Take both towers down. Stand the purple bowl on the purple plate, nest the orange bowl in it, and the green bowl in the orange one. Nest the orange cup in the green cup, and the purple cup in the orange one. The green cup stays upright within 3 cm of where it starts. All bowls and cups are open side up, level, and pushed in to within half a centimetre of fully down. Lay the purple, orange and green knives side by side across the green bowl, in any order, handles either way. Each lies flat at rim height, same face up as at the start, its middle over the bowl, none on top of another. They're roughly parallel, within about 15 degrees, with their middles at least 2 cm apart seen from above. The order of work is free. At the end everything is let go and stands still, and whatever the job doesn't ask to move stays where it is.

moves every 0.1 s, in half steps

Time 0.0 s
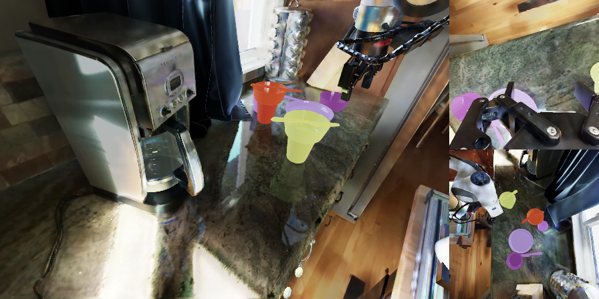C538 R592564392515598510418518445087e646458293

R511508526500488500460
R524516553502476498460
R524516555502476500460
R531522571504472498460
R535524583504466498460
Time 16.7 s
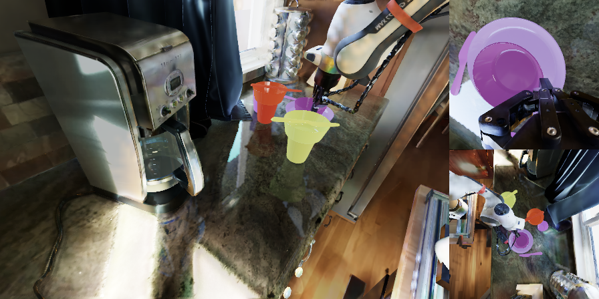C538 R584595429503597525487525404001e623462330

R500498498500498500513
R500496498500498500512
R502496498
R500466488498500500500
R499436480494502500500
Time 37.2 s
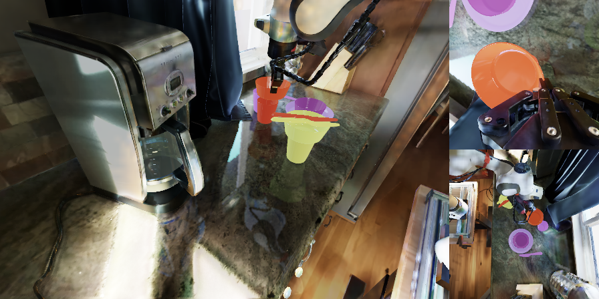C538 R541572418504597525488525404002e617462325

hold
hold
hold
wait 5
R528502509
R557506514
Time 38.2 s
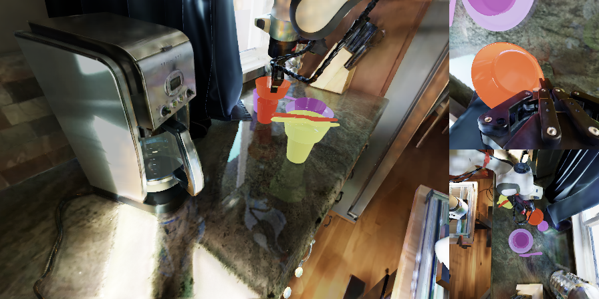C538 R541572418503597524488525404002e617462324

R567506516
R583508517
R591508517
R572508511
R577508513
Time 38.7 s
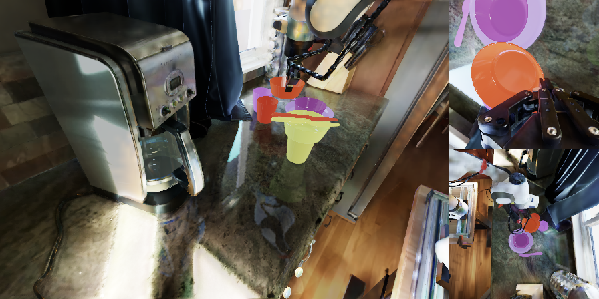C538 R555572423505597523488524404002e621461324

R581510515502500506497
R568508511504500506497
R577510515504500506497
R581512515
R568510511
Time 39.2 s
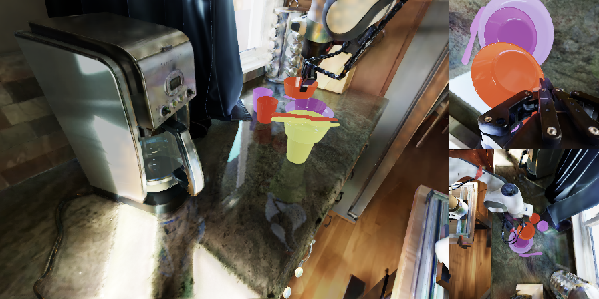C538 R569574426505597523487524404002e625460322

R573518513
R575524515
R562524512
R552542510
R538552505
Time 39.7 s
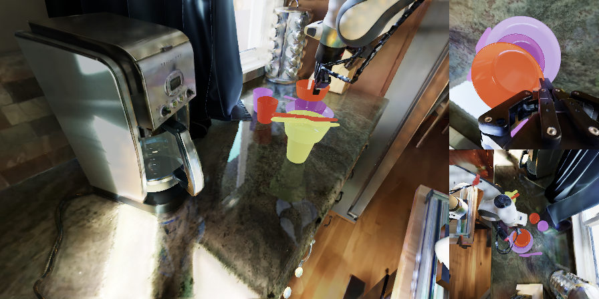C538 R581578429505597523487524404002e628459322

R528560503
R518562505
R510558508
R504552508
R502544508
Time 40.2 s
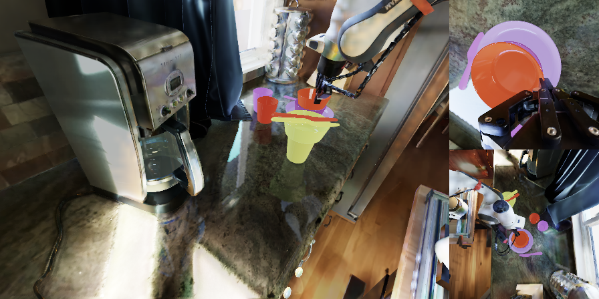C538 R584586428504597523487523404002e626460325

R502536508
R502532508
R504530508
R504530508
R504530508
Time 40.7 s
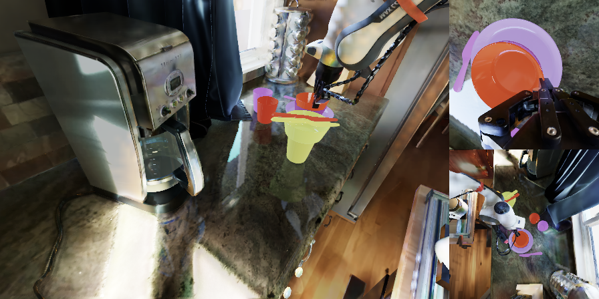C538 R583590429504597523488523403002e625461328

R504524508
R504518506
R504514506
R504510506
R504510506
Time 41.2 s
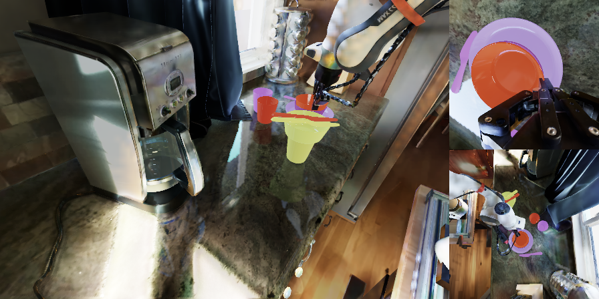C538 R583592429504597523488523403002e624462329

R504510506
R506510506
R504508504
R502504502
hold
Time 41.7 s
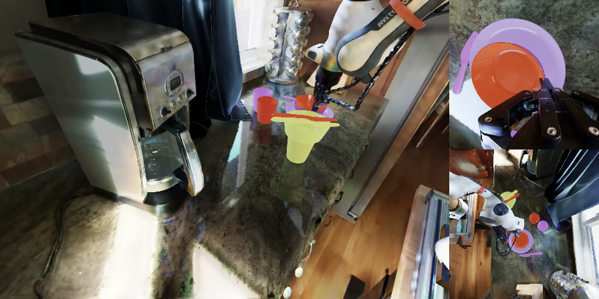C538 R584593430503597524488525404002e624462329

hold
hold
hold
R500498500500500500514
R500498500500500500512
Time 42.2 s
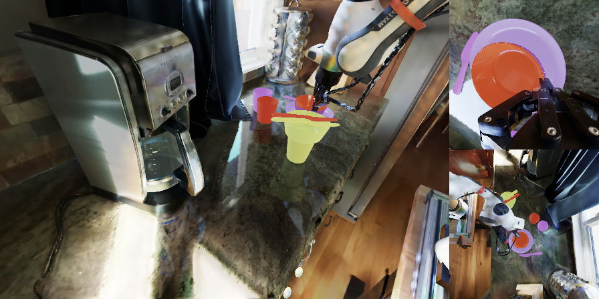C538 R584593430503597525487525404007e624462329

R500498500500500500511
R500496498
R495466486494500500500
R489434474488500500500
R470408443474500501510
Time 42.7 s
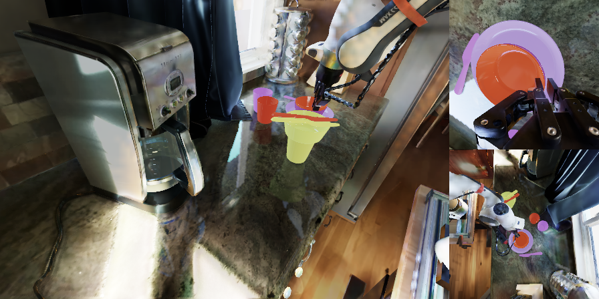C538 R584590429504597523486523404014e625461327

R447390416464498505510
R434400404462496505508
R430418402464494507500
R443444420470494505500
R445458424470494505500
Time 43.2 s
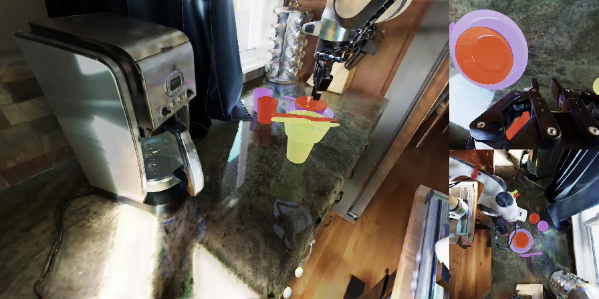C538 R575575415501600505484505401024e629458319

R445460424468494505500
R450464434470494505500
R445460432470492507500
R445460432472492507500
R448462434474492507500
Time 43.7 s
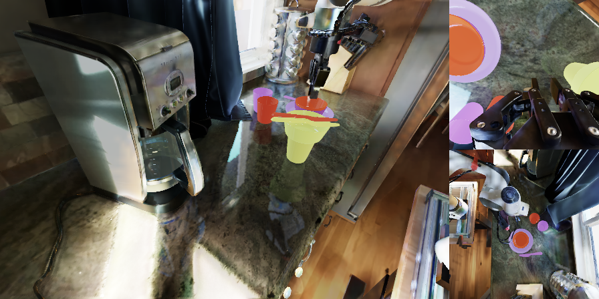C538 R567569404500600490484490402024e629458318

R458468448478494507500
R462476451480494505500
R466482453482494505500
R466486455484494505500
R466490457484494505500
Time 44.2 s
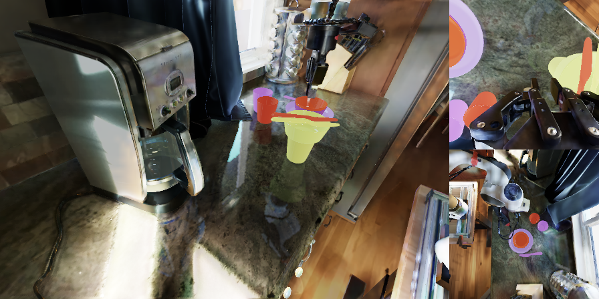C538 R563567398499599483485483403024e628458317

R469490461486494505500
R471490465486496505500
R471490467486496505500
R471490467486496505500
R471490469488496504500
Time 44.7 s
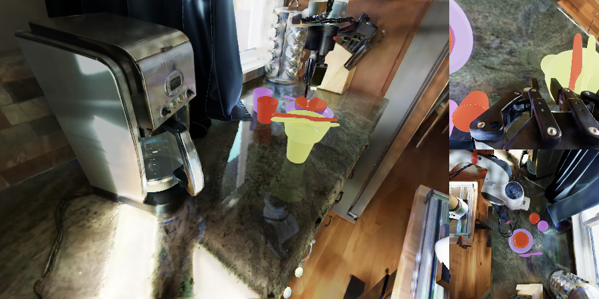C538 R561567395499598479485479403024e628458317

R475492475488496504500
R477492479490496504500
R479492481490496504500
R479492483490496504500
R481492483492496504500
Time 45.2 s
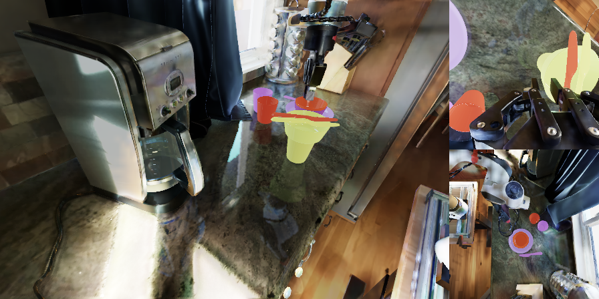C538 R560566393498597477485477404024e628458317

R484494489494496502500
R488498492496496502500
R494500498
hold
hold
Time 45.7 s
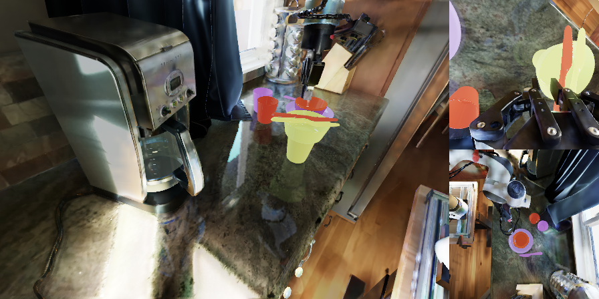C538 R558566391497597475488475404024e627459318

hold
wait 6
R502522494
R502540488
R501556484
R497560486
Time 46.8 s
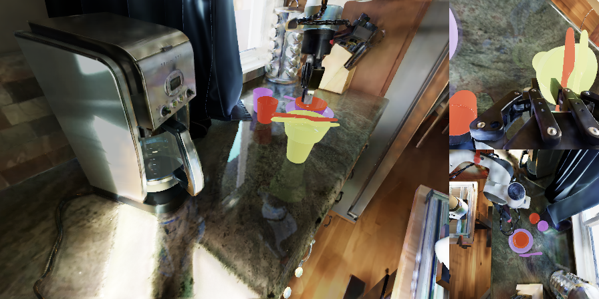C538 R559569391498596474487474404024e626459319

R496552488
R494538490
R492526492
R490518492
R490512494
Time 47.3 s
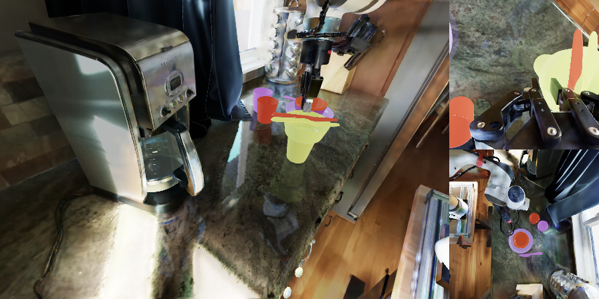C538 R559574390498596473487473405024e625459320

R490510494
R492510494
R492510494
R494508494
R496504494502500500476
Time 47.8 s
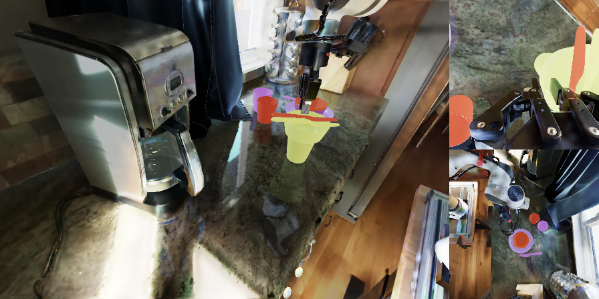C538 R558575389497597475488474404022e625459320

R500500498500500500476
R502496500500500500478
R502496500500500500488
R502496500
R502496500
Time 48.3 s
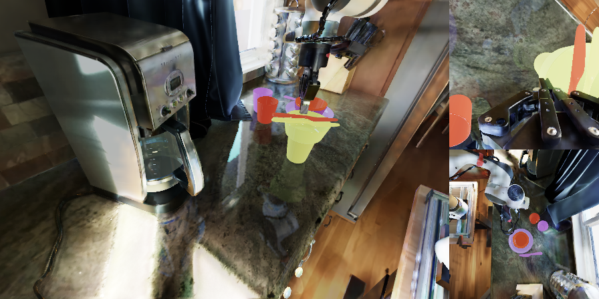C538 R558576389497597475488475404002e625459319

R502496500
R502494500
R504480504500502500498
R506464508500504500498
R506466508
R508474506
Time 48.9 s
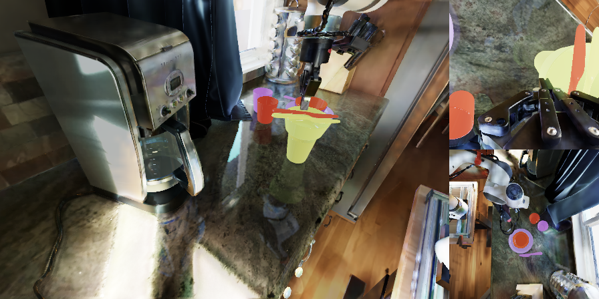C538 R557572390496597476488476404002e626459318

R508484504
R506492502496504496498
R506496502496504496498
R506496502496504496498
R504496504
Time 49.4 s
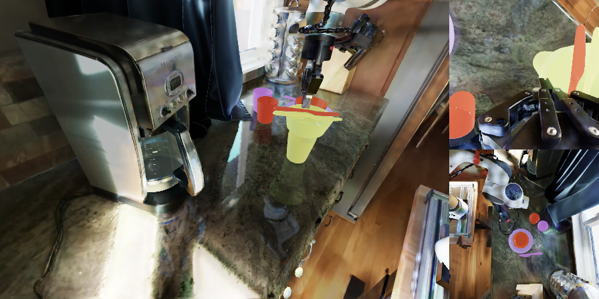C538 R558571390496597475487475404002e627458318

R502496504
R500500504
R498502504
R498504502
R498506502
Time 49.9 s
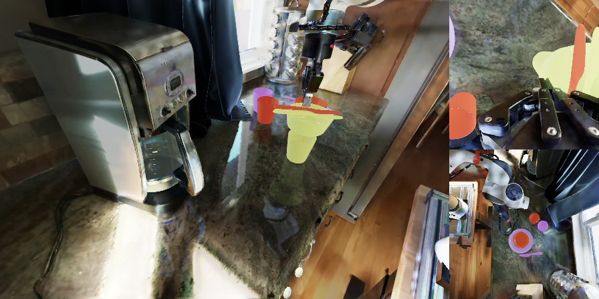C538 R558570390496597475486474404002e627459318

R498504502
R500504502
hold
hold
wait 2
R515500525502504500498
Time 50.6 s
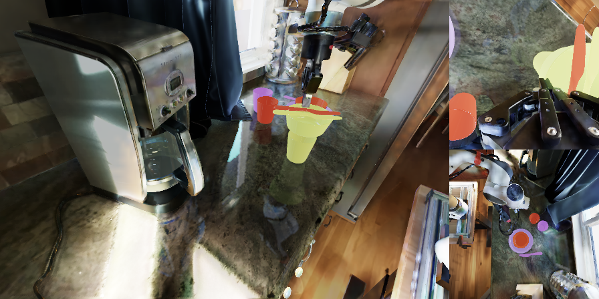C538 R558571390496597475486474404002e626459319

R530502553502508500498
R534502559500510500498
R541504573500512500498
R541506577500510500498
R534506565498508500498
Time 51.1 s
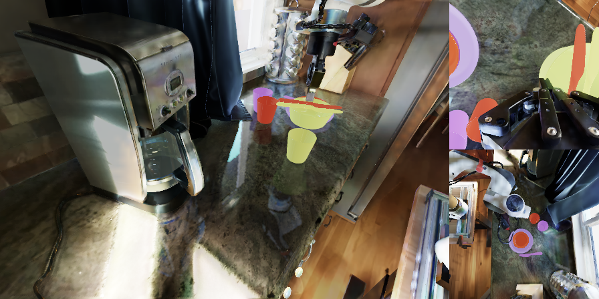C538 R565571401494597476477475406002e626460322

R535506569498506500498
R537504575498508500498
R530504565
R533504571498506502498
R535504575498508502498
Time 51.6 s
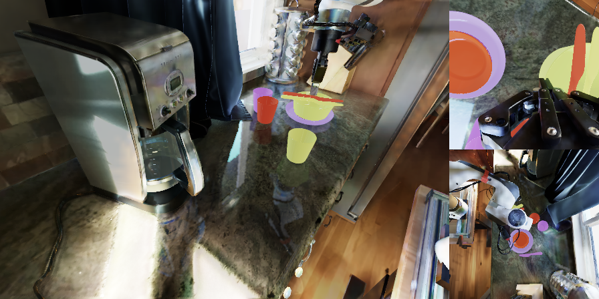C538 R572572414494597477470476408002e624462329

R528504565498506502498
R531504569498508502498
R531504573498508504498
R524502565498508504498
R527502571498508506498
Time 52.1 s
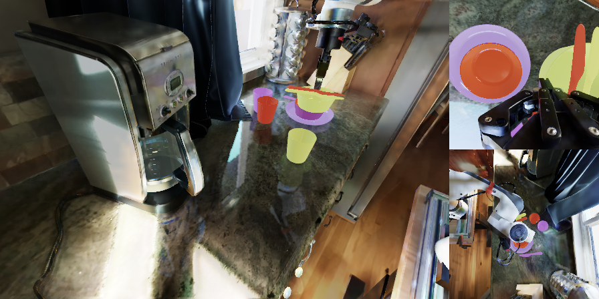C538 R580572427493597478462477410002e622465336

R527504575496508506498
R522504565496506506498
R525504571498508504498
R527506577498510504498
R520504567498508506498
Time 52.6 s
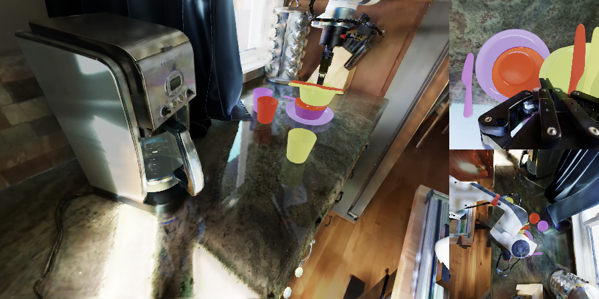C538 R587573440491597478455477414002e620469344

R525510573498508506498
R527516577498510506498
R522516567498508504498
R516536559498506504498
R510550548498504504498
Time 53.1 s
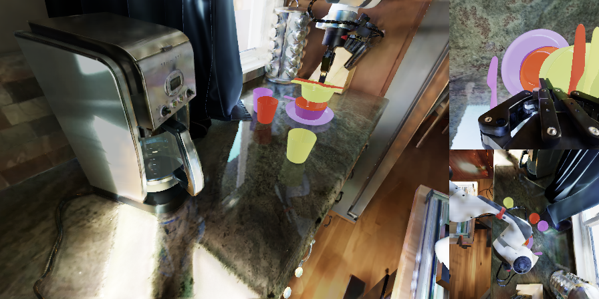C538 R593576451489597478449476417002e620475352

R503556540498504506498
R499556528
R495548522502500506498
R493538518504498506498
R491530514504496506498
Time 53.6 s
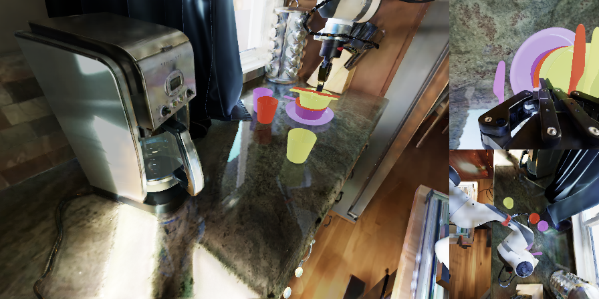C538 R595586454489597476447474419002e618480358

R488524512504496506498
R488522510504496506498
R488522510504498506498
R488522510504498506498
R488522508506498506498
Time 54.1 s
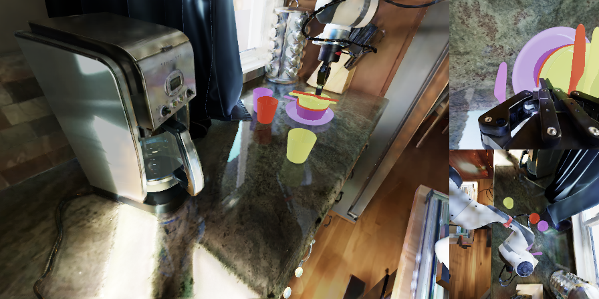C538 R595590454489597476447474419002e618482359

R488516508506496508498
R488510506504496508498
R488506504504496508498
R488504504504498506498
R488502504504498506498
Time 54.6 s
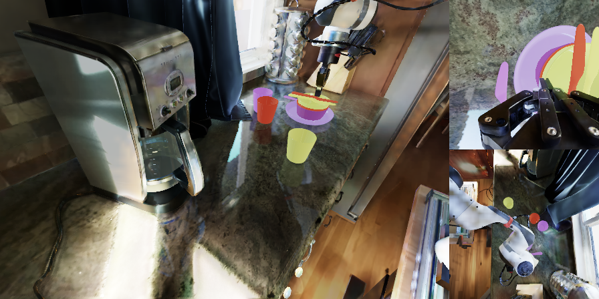C538 R595591455489597477447475419002e618482359

R488502504504498506498
R490502502504498506498
R494502500
R498502496
R500500496
